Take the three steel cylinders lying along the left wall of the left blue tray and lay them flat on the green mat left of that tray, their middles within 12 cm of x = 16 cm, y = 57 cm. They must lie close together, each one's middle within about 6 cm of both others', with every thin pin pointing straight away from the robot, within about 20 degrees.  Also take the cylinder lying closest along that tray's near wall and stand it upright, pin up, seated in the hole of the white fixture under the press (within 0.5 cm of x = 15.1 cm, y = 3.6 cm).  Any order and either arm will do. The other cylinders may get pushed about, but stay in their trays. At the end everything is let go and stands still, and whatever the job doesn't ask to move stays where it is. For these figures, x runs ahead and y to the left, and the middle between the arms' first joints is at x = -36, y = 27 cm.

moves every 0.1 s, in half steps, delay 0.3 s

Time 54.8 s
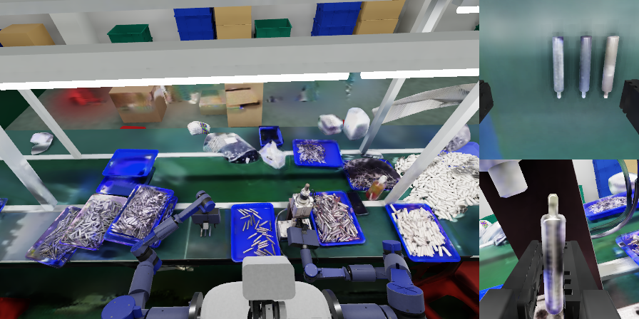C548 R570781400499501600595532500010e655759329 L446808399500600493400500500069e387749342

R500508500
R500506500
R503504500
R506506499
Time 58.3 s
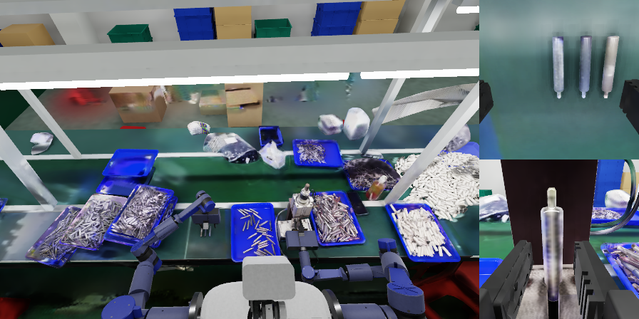C548 R569786398499501600600501501022e652759330 L446808399500600493400500500069e387749342

R500486477
R498492486
R501492486
R500486480
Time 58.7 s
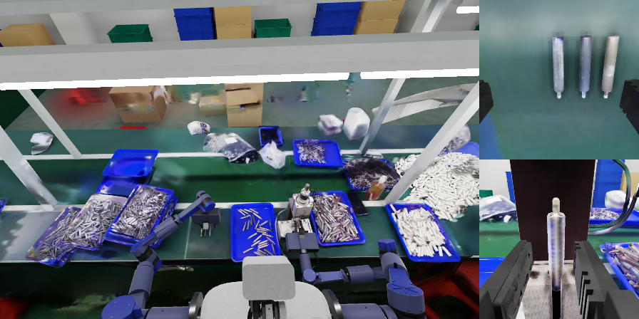C548 R569784394499501600600501501022e652759330 L446808399500600493400500500069e387749342

R500484477
R500492487
hold
hold
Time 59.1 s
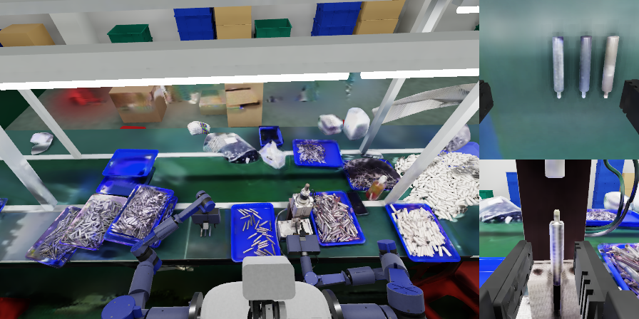C548 R569782391499501600600501501022e653759329 L446808399500600493400500500069e387749342

hold
hold
hold
hold
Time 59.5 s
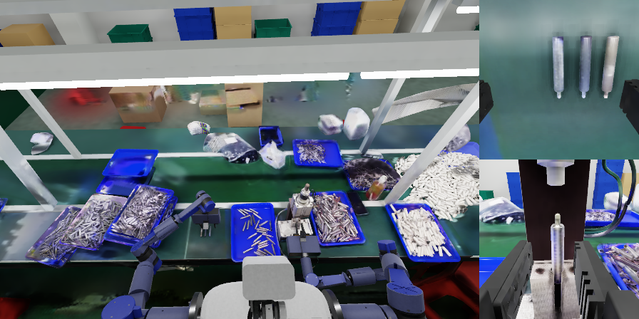C548 R569781390499501600600501501022e653759329 L446808399500600493400500500069e387749342

hold
hold
hold
hold
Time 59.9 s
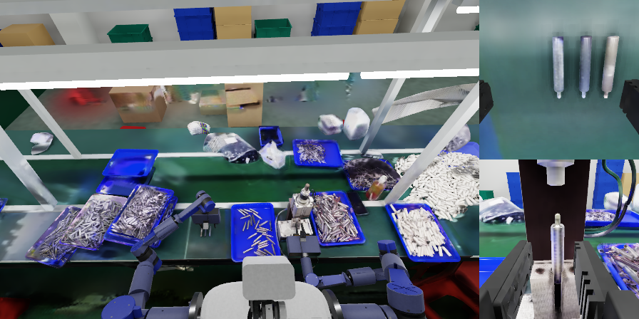C548 R569781390499501600600501501022e653759329 L446808399500600493400500500069e387749342

hold
hold
hold
hold
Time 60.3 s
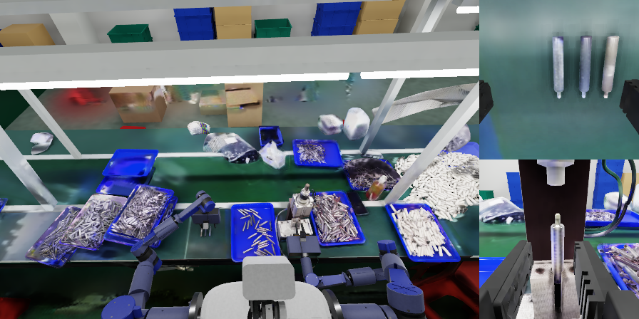C548 R569781390499502600600501501022e653759329 L446808399500600493400500500069e387749342

done
